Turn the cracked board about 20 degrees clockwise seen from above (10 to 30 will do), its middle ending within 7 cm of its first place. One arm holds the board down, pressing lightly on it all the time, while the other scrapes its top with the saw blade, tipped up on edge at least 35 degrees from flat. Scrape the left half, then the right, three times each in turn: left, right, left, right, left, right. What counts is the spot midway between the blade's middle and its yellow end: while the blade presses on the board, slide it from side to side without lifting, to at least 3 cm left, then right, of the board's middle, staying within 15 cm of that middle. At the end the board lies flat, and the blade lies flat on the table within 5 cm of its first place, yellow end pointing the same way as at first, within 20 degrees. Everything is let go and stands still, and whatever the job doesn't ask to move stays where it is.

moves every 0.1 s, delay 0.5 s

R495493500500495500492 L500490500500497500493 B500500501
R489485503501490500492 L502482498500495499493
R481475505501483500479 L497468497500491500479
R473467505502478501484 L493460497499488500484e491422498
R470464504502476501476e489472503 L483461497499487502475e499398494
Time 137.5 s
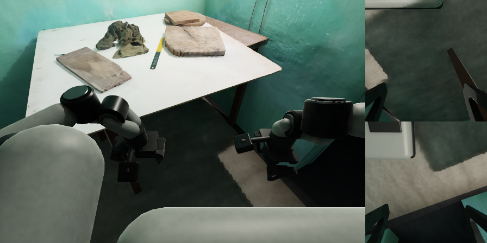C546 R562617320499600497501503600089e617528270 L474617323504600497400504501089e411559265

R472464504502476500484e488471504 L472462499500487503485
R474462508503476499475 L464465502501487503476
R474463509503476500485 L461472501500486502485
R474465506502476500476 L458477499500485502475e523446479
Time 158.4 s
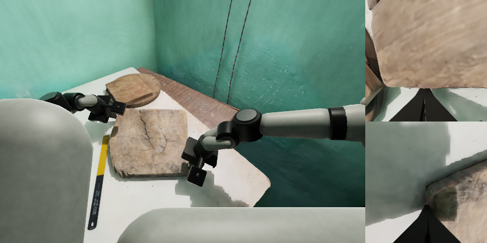C546 R506636325466594499409467526000e595548293 L432634381530589534482540410000e424571277

R499495494 L504501501
R506495495 L496501500
R509488495 L493494499
R510482498 L492485499
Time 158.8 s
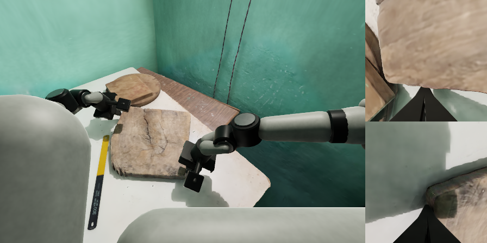C546 R504636321466594499409468526000e595548293 L436633384530589534482540410000e426571279

R506479500 L493479500
R505481500 L495478501
R504489499 L494488499
R504495500 L494497498
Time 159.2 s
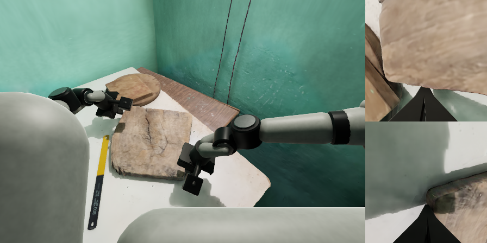C546 R503635319466594499409467525000e596547292 L437633385531589533482539410000e427571281

R503498499 L496500497
R503498499 L496500497
R503498499 L496499498
R503498499 L496499498
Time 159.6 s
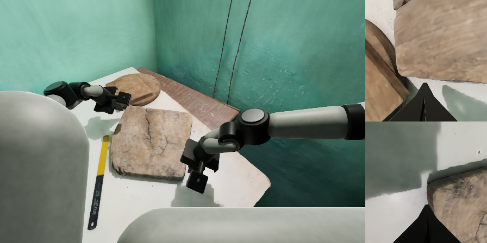C546 R505629318465594499409466524000e598543291 L438627386532589533480540411000e426569281

R501498499 L496499498
L497500499
hold
hold
hold
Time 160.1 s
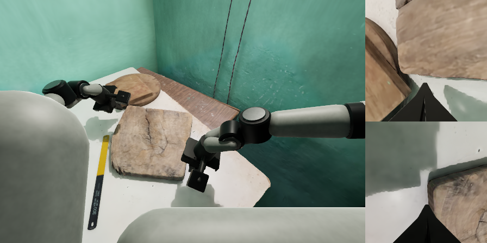C546 R506628318466594499409467525000e599542291 L437627386532589533481540410000e426569281

hold
R500494500501498502514 L501497487500505501514
R500489500501496504506 L501495474499510503506
R499482501501493508506 L499495454498516507508
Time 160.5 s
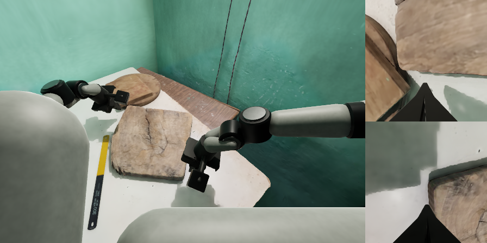C546 R506628318466594499409467524000e599542291 L436626386532589532481539410000e425569280

R497476503502492510500 L499496440498519510500
R498475504502492511506 L499498433497521510507
R497474503502492511505 L497500434497521510506
R497475504502492510507 L497500435497521510509
R496476504502492510500 L500499434498522509507
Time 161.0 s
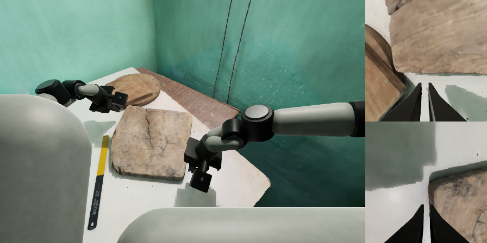C546 R506626317464593497409465520006e600540290 L437624380532590530473539412007e421566276

R494476505502492511507 L499500434498521509509
R494477507502492510504 L497502433497521510506
R492478508502492510506 L496502433497521511509
R489479508502492510505 L498500435497522510507
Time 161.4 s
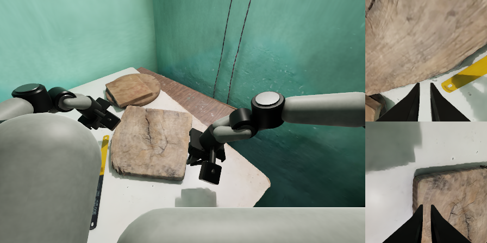C546 R505616317451587494413452508010e602537288 L437623355526595518443530423013e410552262

R485483509502491510507 L499500437498521510509
R482485509501491510505 L497498442499521510506
R483491509501493509506 L499498449499518508507
R484496506500493508500 L499498458499514506505
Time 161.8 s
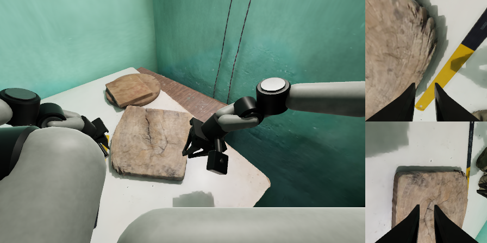C546 R502606318441580488420440497018e602536288 L438623329518598509420520443023e409527256

R488499504500495506500 L500498472500510504505
R490499503500497505500 L502497482500508502500
R494499501499498503500 L503496495501505501500
R498500501 L503497500
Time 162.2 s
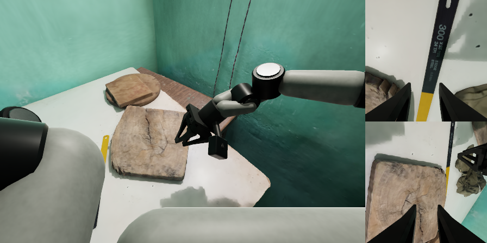C546 R497599323433572484429431486026e599537291 L439625303505600501405505470033e415508254

L502499500
L502499499
L502499499
hold
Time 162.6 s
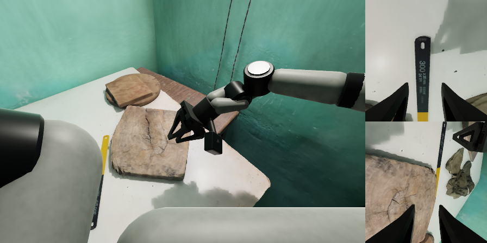C546 R493598324430568480435427481028e596541294 L438625291499600500402499482038e418503250

hold
hold
hold
hold
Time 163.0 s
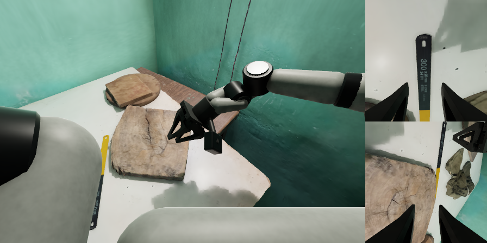C546 R493598324430568479435427481028e596541295 L438625291499600501401499483038e418503249

L500505501
L501510502
L500517503
L500523502e488525500
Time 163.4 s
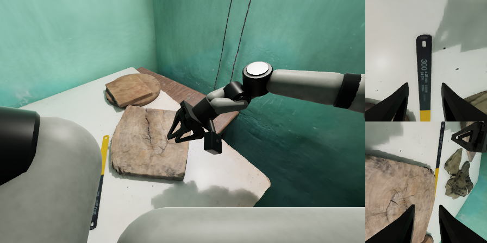C546 R493598324429567479435426481028e595542295 L438625291499600500401499483038e418503249

L500522502e489525498
L503517502
L502509506
L499508502
L499507502
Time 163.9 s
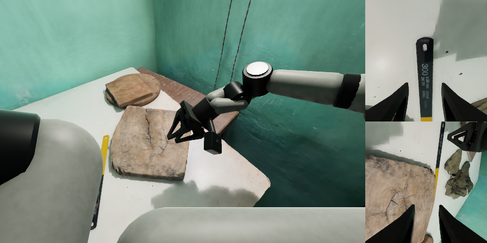C546 R493598324429567479435426481028e595542295 L438630291499600500401499484038e416508250

L499505502
L498504503e498507495
L498504503e498507495
L498503506
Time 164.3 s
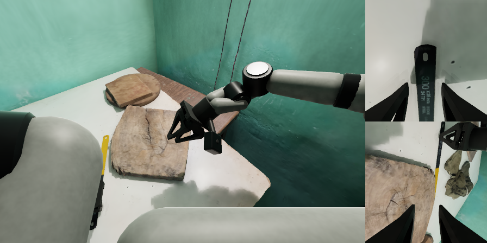C546 R493598324429567479436426481028e595542295 L439636291499600499401499484038e412515250

L498504503
L498504503
L497504504
L498504503
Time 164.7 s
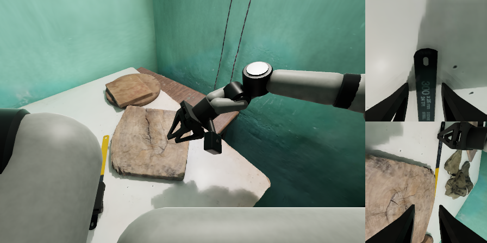C546 R493598324429567479436426481028e595542295 L439638291500600500401500484038e412517250

L498504503
L497504503
L497503504
L497503504
L497504503
L497504502
L496503501 B501500494
L496504501
L496504502
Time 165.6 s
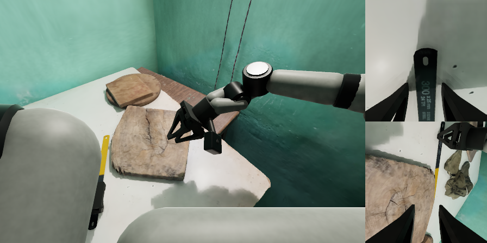C546 R493598324429567479436426481028e595542295 L439638291500600499401500484038e412518249

L497503502
L497502501
L498501501
L498501501502498500463
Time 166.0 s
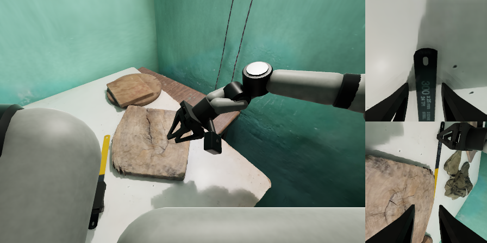C546 R493598324429567479436426481028e595542295 L439638292500600500401500485038e412518249

L498501501502498500463
L497501501501499501477
L498502500500499500479
L498501500500499500479
